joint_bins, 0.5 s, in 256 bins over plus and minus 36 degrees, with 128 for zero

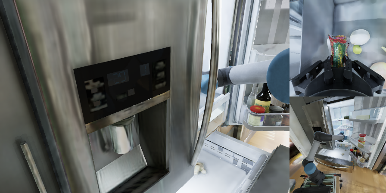R joints -203 -45 68 -116 -71 -27, 798 -107 93, 18 27 -95, 10 -96 -26, 42. Camera 276 540 617, 66 -61 -43, -69 -72 -5

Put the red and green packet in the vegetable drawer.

128 128 128 128 128 128 8
